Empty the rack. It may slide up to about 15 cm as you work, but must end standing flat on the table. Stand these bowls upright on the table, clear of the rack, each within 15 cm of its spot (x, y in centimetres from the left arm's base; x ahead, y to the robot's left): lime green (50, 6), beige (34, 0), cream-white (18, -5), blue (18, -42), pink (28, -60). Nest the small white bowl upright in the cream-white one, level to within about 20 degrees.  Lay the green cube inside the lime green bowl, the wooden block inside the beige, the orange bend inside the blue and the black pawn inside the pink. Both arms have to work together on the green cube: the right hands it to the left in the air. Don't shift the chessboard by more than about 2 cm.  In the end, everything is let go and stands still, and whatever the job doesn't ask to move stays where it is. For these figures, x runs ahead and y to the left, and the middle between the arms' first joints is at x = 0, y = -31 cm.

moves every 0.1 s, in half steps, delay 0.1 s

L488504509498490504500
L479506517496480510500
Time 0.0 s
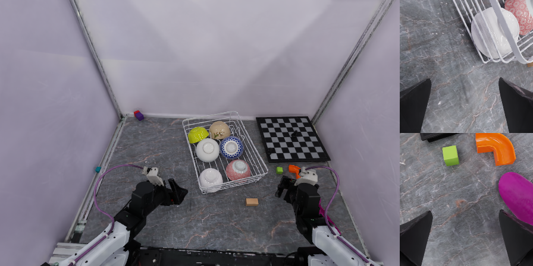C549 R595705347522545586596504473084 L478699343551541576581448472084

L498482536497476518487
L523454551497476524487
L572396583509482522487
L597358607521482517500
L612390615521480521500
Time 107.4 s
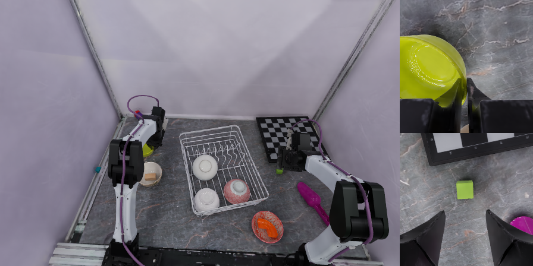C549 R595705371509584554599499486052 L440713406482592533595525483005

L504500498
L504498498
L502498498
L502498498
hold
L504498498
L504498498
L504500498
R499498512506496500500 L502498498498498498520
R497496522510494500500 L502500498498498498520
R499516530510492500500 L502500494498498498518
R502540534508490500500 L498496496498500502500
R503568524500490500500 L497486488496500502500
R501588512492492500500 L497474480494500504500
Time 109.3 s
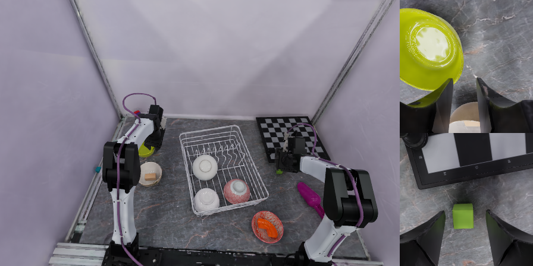C549 R597716377509582556599500486052 L443704397489593534597517484034

R494518490496492500500 L520380369539516472500
R496518490496492500500 L516392367539518474500
R496518490494492500500 L513404363537520474500
R496518490494494500500 L510406369537520478500
R496516490494494500500 L504406374539520480500
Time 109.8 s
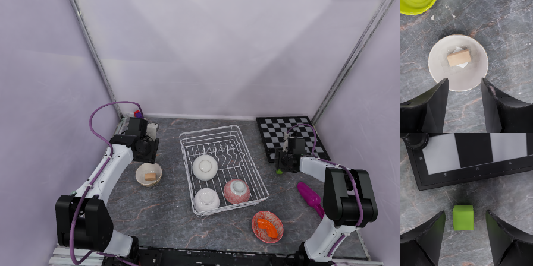C549 R597717377508582557599500487052 L447681366509584553598502479040

R496512490 L497418400535516488500
R496506494 L492432424532510494500
R498502496 L492466464518508499500
L493496488506506504500
L492514506498504506500
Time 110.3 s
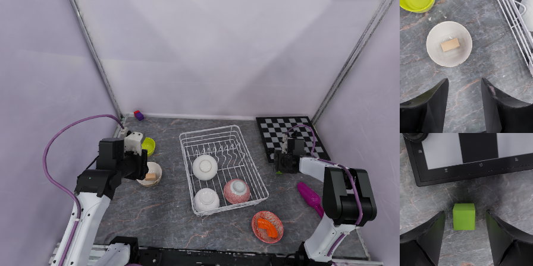C549 R596719376506583555599499489052 L447663348520567571597498474040

L492518510496504506500
L493512512498504506500
L493510514500504506500
L493510514500502506500
L497504512
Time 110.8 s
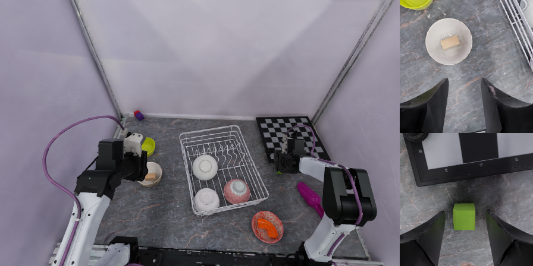C549 R596719376506583555599499489052 L446665347521569569596499473040

L496496510
L498492510
L498492508
L498494506
L498496502
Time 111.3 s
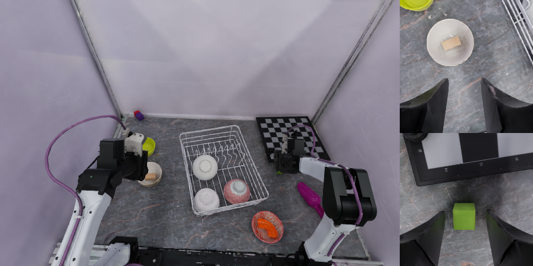C549 R596719376506583555599499489052 L446666349521569570596500472040

hold
hold
hold
hold
hold
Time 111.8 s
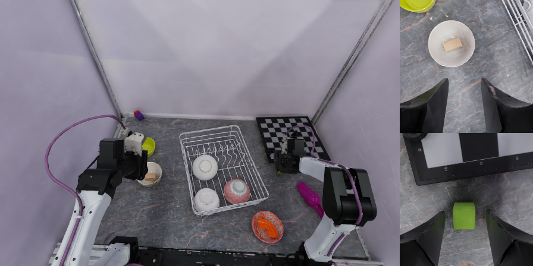C549 R596719376506583555599499489052 L446665349520568570596501472040

hold
hold
R500500502500500500460
R500500502500500500460
R500500502500500500469
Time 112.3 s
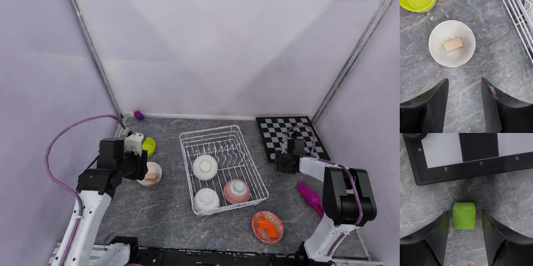C549 R596719376506583555599499489032 L446665349520568570596501472040

R500500502500500500486
R500498502500500500486
R500498502502500500486
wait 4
R500502494498500500490
R499502488494500500490
R491486476492502504490
R484470465490502508490
R451418478506506534490 L506494506504504496500
R422366498527510559490 L513488511508506494500
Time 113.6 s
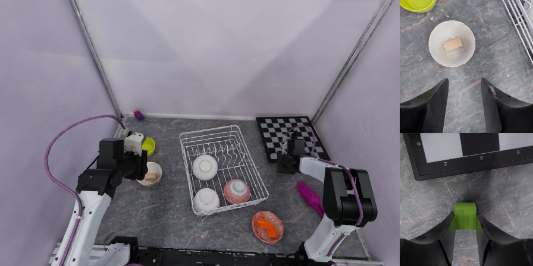C549 R596718374505585552599501489024 L446665349520568570596501473040

R390320509544510588490 L552460532529524479506
R370300508551508608490 L585432552548540464506
R363310491542498620490 L621422556568562453515
R363320483534490624490 L643418551577578446511
R365316489528478623490 L654428539582592448508
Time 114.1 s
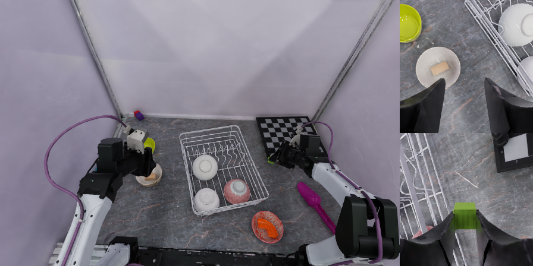C549 R579691374475567570589545489024 L453661353535555576592494462048

R367304490528468619490 L660426528586600452500
R359318489525456611490 L659440520580604460500
R351340479523446605490 L655458514575604468500
R332404466504434592490 L644496529551586477500
R316460459486424581490 L630526542531568484500
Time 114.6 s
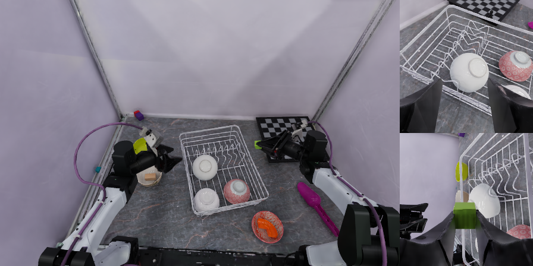C549 R555661373430521569536593508024 L483659363584510554554494416056

R321506475475432559490 L622524536519548489500
R333524490474444541490 L616500528516534491500
R368502500487462525490 L589462516522522493500
R398470507505474516490 L561452509522514493500
R442454503513486511490 L529464511516506495500
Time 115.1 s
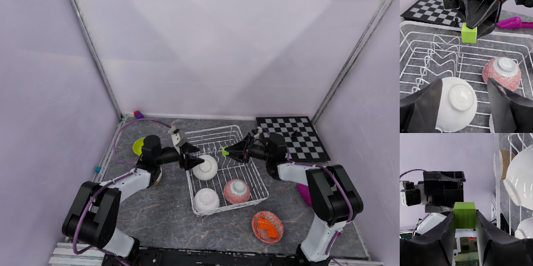C549 R524669371407507537505600494024 L505667367596504528529495404056

R470456503514492507490 L513482511510502498500
R486472503510496506490 L509488512506500498500
R490480500506498504490 L508488510
R490482500506498504490 L508488510
R490482500506496504490 L508490510
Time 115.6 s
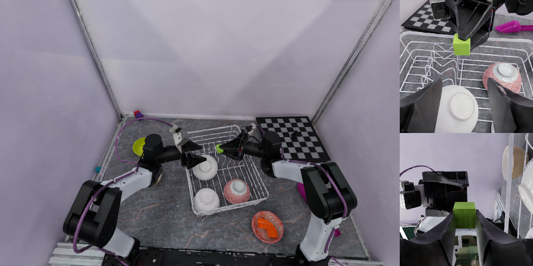C549 R520665371406503534502600497024 L506665367596502527527498404056

R490484500506498504490 L508490508
R492488498506498502490 L504492506
R494494496 L502494504
hold
hold
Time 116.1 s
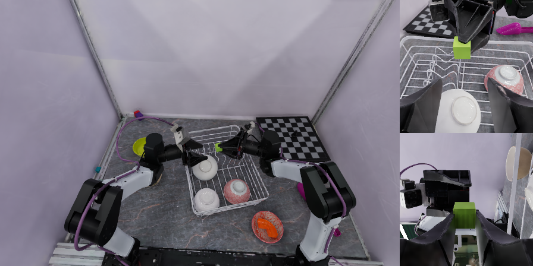C549 R518663371406501533501600500024 L507664368596501527527500404056

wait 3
L502502504500498500500
L502500510500496500500
L521502521
L539504528500494500500
L559506527
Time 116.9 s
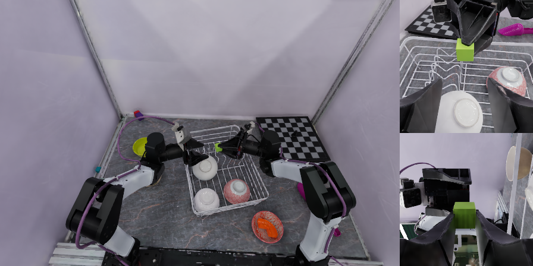C549 R518663371406501533501600500024 L509664370596501528528500404056

L567506523498498500500
L559500517500500500494
L549496516502500500494
L529496511
L514498505
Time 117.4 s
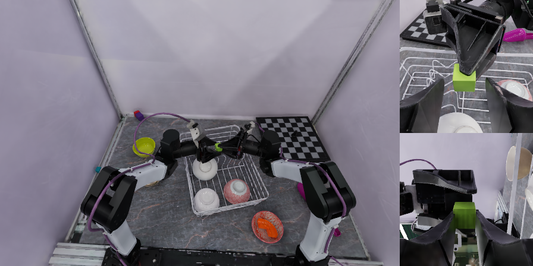C549 R518663371406501533501600500024 L521665373596501527527499404051

L504500504500500500460
L498502504500500502460
L498502502500500502471
L498502502500500502486
L498502502500500502486
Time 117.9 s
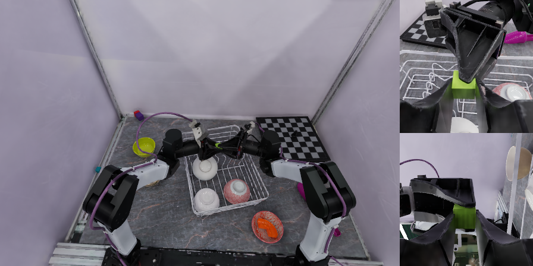C549 R518663371406501533501600500024 L523665373596501527527500404024

L498502502500500500486
hold
hold
hold
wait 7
R500498500500500500522
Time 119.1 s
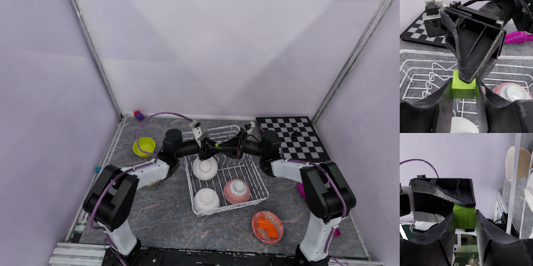C549 R518663371406501533501600500025 L523665373596501527527499404024

R500498500500500500522
R502498496500496502520
R502496490502494502500 L500494496
R523498481504492500500 L492498490500504502490
R545500472506492498500 L483502485498506502490
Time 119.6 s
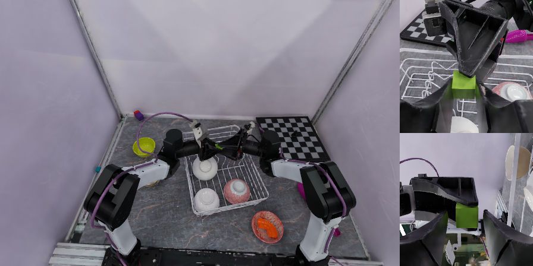C549 R518664371405501532501600499045 L523666374596502527527499404024

R585524476509510486500 L440532493487490513490
R619548480513530473500 L396562501475476525490
R643564467518546451494 L346584513464456538490
R646572449521552435494 L323592525458444548490
R643568429524550417495 L317592529455438556490
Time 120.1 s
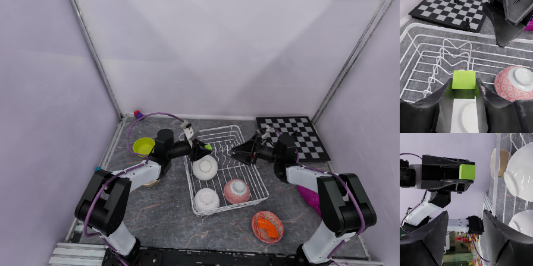C549 R534666366410510543513599506043 L509671377592513538539495408024

R644566419525546405500 L317600527451438562490
R648568417519538391500 L317594527447440567490
R654576414510534383500 L315576529449444569490
R658576414500526376500 L315568527445450571490
R660560416494518370500 L315580521437456573490
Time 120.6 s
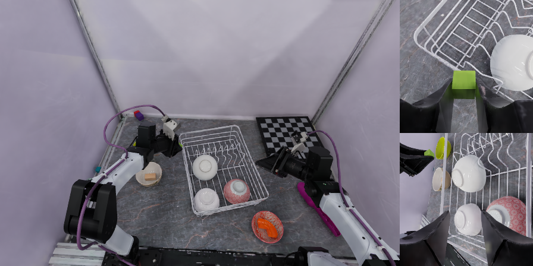C549 R558666352439536571565573519040 L475681388561550562573496432024

R656534424488508370500 L318592507426462574490
R651520427484502373500 L317592493418468574490
R620508446481498399500 L330574510427474566490
R590500464484498425500 L341558532435478557490
R557504479486498453500 L380554540454486540490
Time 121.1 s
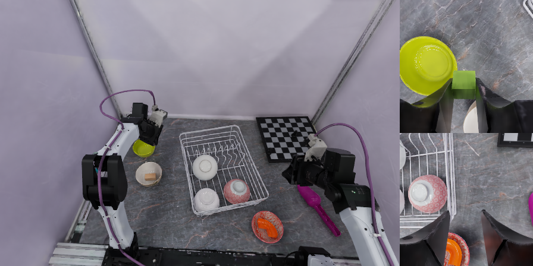C549 R580665341478562575597515517040 L444692402519585549587509451024

R538510490489500473500 L412556540469490526490
R526520497489502485500 L452548498475496515490
R518520501492504492500 L475532477480498507490
R514516505494504494500 L488514469484500505490
R512514505494504496500 L491502472490500502490
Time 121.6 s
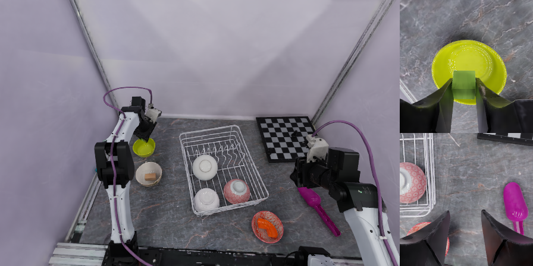C549 R585664339486566574598501518040 L431701411504592539588515454024

R510514506494504498500 L493502474490500500490
R508512506494504498500 L493502474490500500490
R506508504 L495502474490500500490
R504502502 L495502474490500500490
L495500476492500500490
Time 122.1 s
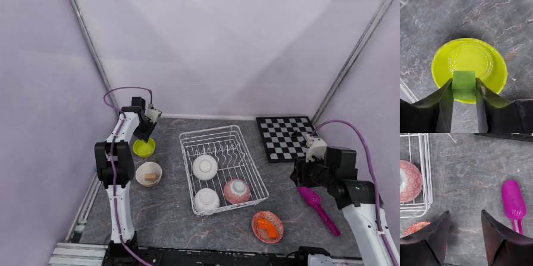C549 R586666339488569572599500517040 L431701410504593538587515454024

L495500482494500500490
L495498488
L496496492
L498496494
L500496498
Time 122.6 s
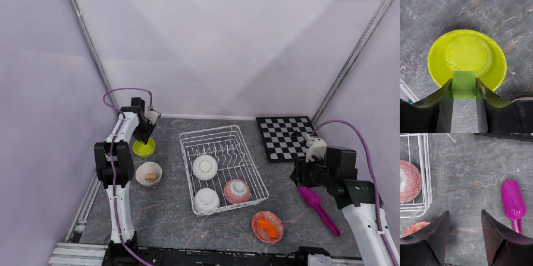C549 R587666339488569572599499517040 L430702408503594534587514453024

L502494500
L502492502
L502490502
L502490502
L500492502
L500494502
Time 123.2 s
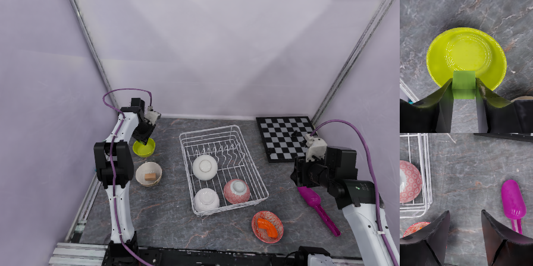C549 R587666339488569572599499517040 L430702407503594533587514453024

hold
hold
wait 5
R508498506502514500500 L501502514506500500490
R517496513504528500500 L499502526510500500490
R477498529504532500512 L497524528512500499490
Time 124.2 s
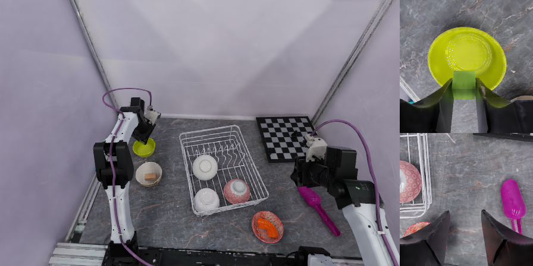C549 R587666339490569572599499515040 L430701408503594535587514453024

R434500545506530502512 L493546526510500500490
R373508560506516502523 L494570508502500500490
R349510567508512504515 L494574498496500500490
R341512570512512501519 L496558498
R339512570514514501510 L496546500496500500490
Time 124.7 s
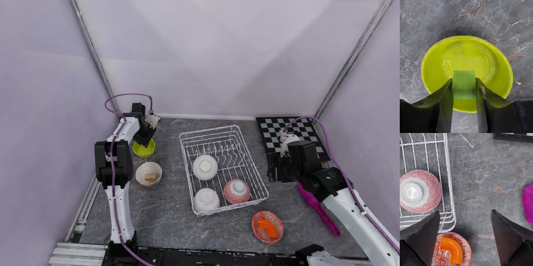C549 R570669344493571570599498513065 L429708408503593536587515454024

R341504570520514503507 L498536498494500498514
R339500572522514505500 L498528494492500498512
R337504570524514505500 L499516478486500499510
R335506568526512505500 L500504462478500499500
R333508566526508509500 L501462486490498496500
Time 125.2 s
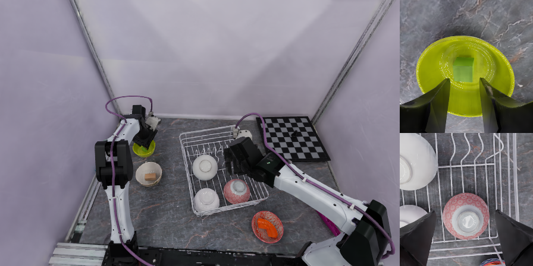C549 R533676356493570571599494515074 L429711407503594535587514453036

R335510564529504513500 L503418516506496496500
R380524548520504509500 L515384513528490491505
R419538532514504505500 L525372487537486484505
R467530516510506502500 L540384412531484478500
R489514511508506502500 L550390373531482472500
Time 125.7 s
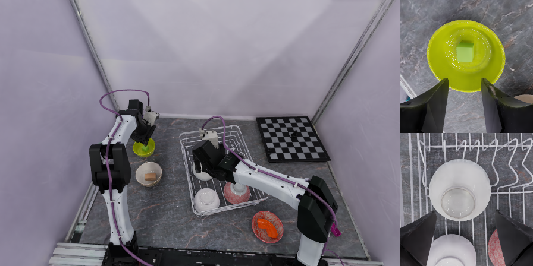C549 R507684365490564576598494517074 L430697403504591540589516457040

R494498506508506502500 L557410351527484471500
R496496504508506502500 L561424347524484467500
R498498502506506502500 L563432353522484467500
R498498500506504502500 L567438353520486465500
R498500500506504500500 L565436365522490467500
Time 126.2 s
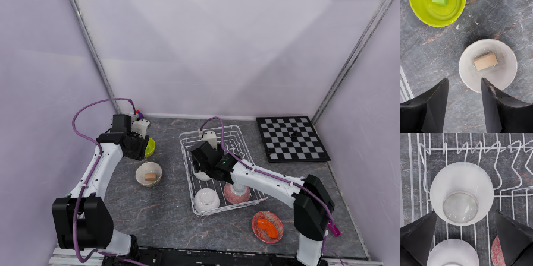C549 R507685366491563577598495517074 L436678370510581557595510469040

R498500500506504500500 L560438369521494469500
L547454404515498475500
R500504496 L539472434509502482500
R502506496 L529500471497502486500
R504508498 L524522491488504491500
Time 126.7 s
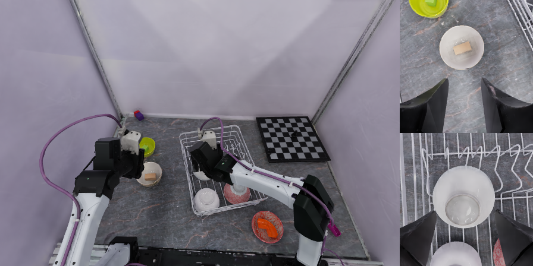C549 R506684366491561579599495515074 L443662349516565575596506474040

R504508498 L518526501486502493500
R502506498 L518524503486504493500
R502504498 L518522505488504493500
L516522505488504495500
L514518503490502494500
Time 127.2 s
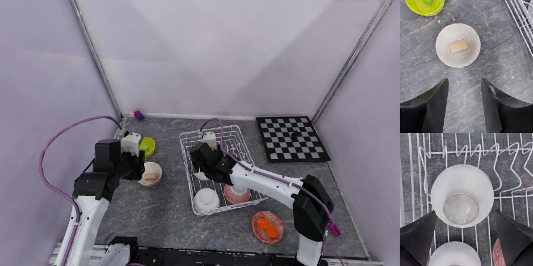C549 R506685366492561579599494514074 L444663349518566573596503474040

L510510502494502496500
L506502500
hold
hold
hold
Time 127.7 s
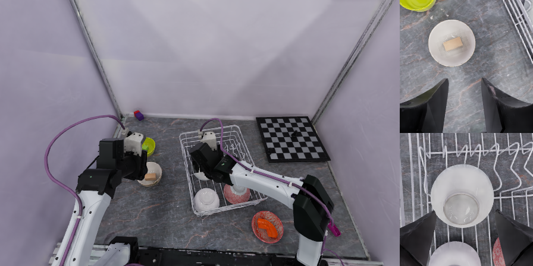C549 R506685366492561579599494514074 L446665349520569570596500473040

hold
R496496504504502502500
R494492510508504504500
R486500507508502504500
R480510503510500504500
R484526505506498502500
R488536509
R497536514502500498500
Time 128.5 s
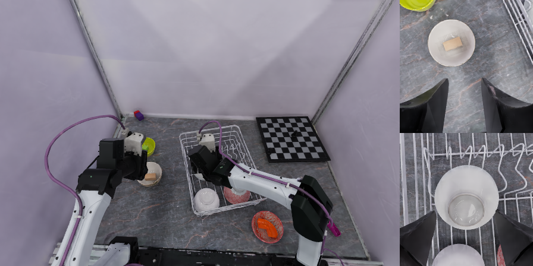C549 R504687366491559581599495515074 L446666349520569570596500473040

R501530516
R503518516
R505512514
R505504514
R507502514
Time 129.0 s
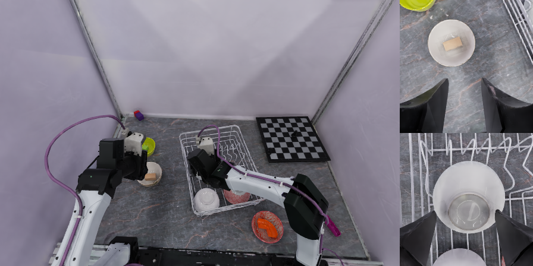C549 R504692366491559580599495515074 L446666349520569570596500473040

R507500512
R507502512
R507502512
R509502512
R506502510
R504502506
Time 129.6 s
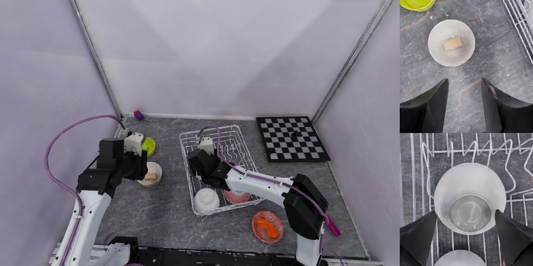C549 R503691367491558581599495515074 L446666349520569570596500473040

R504502504
R504500504
R502500500
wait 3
R498500500
hold
R502498502
R504498502
R504498504
R506498504
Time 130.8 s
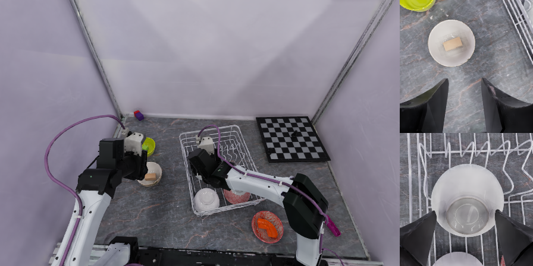C549 R504692368491558581599494515074 L446665349520569570596500473040

R502496502500500500463
R502496502500500500463
R500494500500500500473
R500494500500500500484
R500494500500500500484
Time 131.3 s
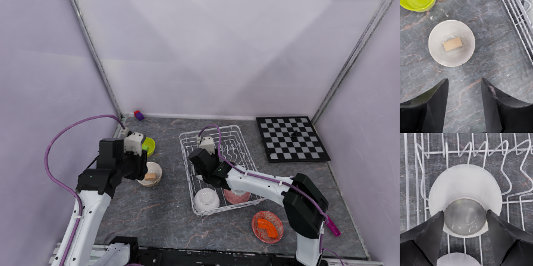C549 R505692368492558581599494515054 L446665349520568570596500473040

R500494500500500500484
R500494500
R500494500
R502496498
R502498498498500498490
R504496498496500496490
R506494496494500494490
R506484492494502492490
R503476488494504490490
R506472468485502487490 L520492503501502484500
R511468447479502481490 L540484504503504470500
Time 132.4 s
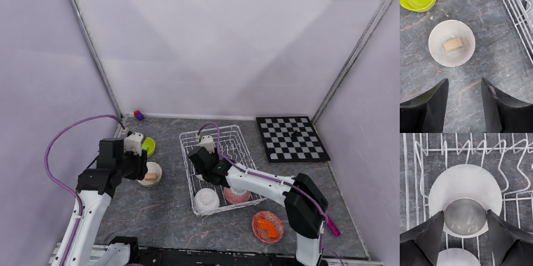C549 R505690367494561579598491515054 L446665349520568570596500473040

R499438444472500491490 L565462509505506440510
R483412443468500502490 L583442514506506414510
R427362484479500553490 L581426520503502394517
R379326520493502600490 L575418522498502384511
R401346521494504626490 L571422521490508384508
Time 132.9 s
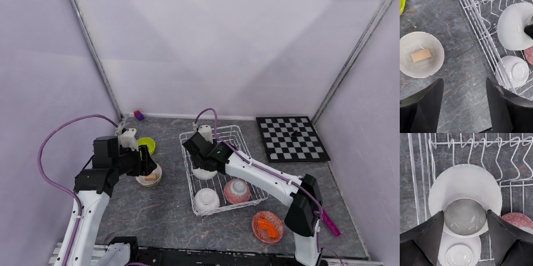C549 R504677363494570571598492516054 L454661350539559571592472473052

R435372515491504639490 L571430517484514385500
R484398499485500637490 L569442513475524391500
R503380486489496643490 L567446509469530395500
R495352480499486646490 L562444507463536404500
R489340477507478648490 L560448503458542410500
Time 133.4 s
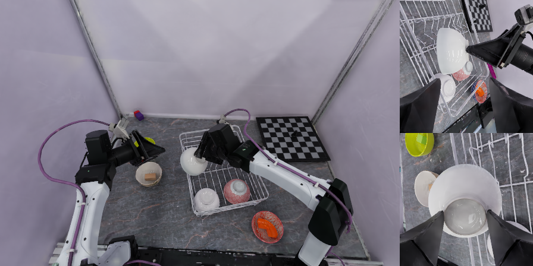C549 R501668364456563564582557501054 L467648356571528565552417478059

R489344471511468640490 L557462509456538426500
R496354464514462631490 L557478517457536440500
R506370460516456615490 L571496513466530460500
R514380453517452603490 L578508508475524473500
R518408465516458581490 L574512490483520485500
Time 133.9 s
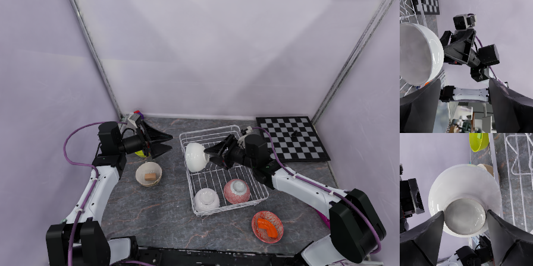C549 R507663363426532559537593495054 L477644361587511548515401495059

R519442479511466562490 L561516481488516491500
R509468486508474540490 L533520484492508494500
R503480486505480526490 L514524491492502496500
R495464480511484519490 L502526498492498498500
R493450480515486517490 L500524498494498498500
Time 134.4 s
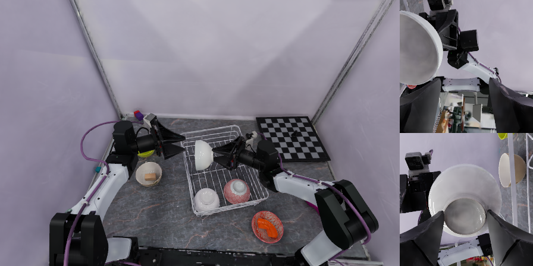C549 R513663363415511551509599493054 L488643359593507537508400498059

R493452480515488515490 L500524498494500500500
R493458482513490513490 L500524496494500500500
R493460482513490513490 L500520496494500500500
R493460482513490513490 L500514498
R495464484513492511490 L500506500
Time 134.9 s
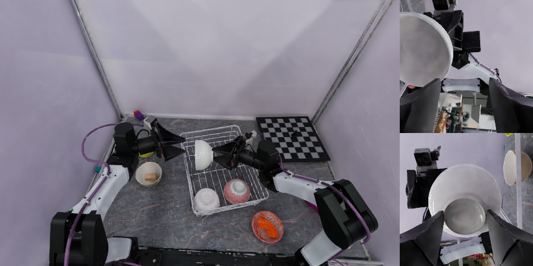C549 R512661362413508549506600495054 L488645359592508537508400501059

R497470488510494510490
R500478494508496506490
R500484498506498504490
R500490500
R500496502
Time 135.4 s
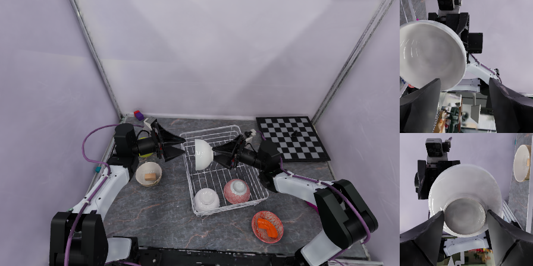C549 R512657360411502546501600499054 L488646359592508537508400501059

hold
hold
hold
L500490508504494498500
L503484518506488496500
L523492517504488494500
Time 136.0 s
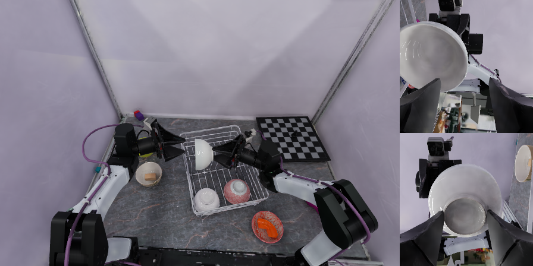C549 R512657360411501546501600500054 L488645359592508538508400501059

L543504512502488494500
L562512501498496496493
L568512497498500498493
L552504497498502498490
L536502498500502500495
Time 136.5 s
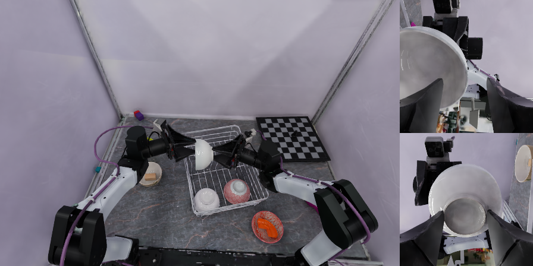C549 R512657360411501546501600500054 L499647359592506539506400502053

L514498503502498500460
L504494504502498500460
L500492504504498500462
L500492504504498500487
R500492500 L500494502502500500494
